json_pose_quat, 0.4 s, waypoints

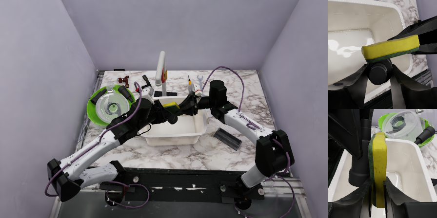R 288 28 256, -14 99 -8, 99 14 6, 13. L 255 85 265, 76 -47 -44, -14 -79 60, 36. Camera -162 30 974, 53 8 -85, 10 -99 -3
{"right": {"position": [0.288, 0.028, 0.256], "rotation": [0.498, -0.467, -0.568, -0.459], "gripper": 0.013}, "left": {"position": [0.255, 0.085, 0.265], "rotation": [0.315, 0.845, 0.073, 0.425], "gripper": 0.036}}

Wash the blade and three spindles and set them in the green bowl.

{"right": {"position": [0.290, 0.014, 0.238], "rotation": [0.509, -0.458, -0.571, -0.452], "gripper": 0.000}, "left": {"position": [0.256, 0.085, 0.264], "rotation": [0.313, 0.846, 0.071, 0.426], "gripper": 0.000}}
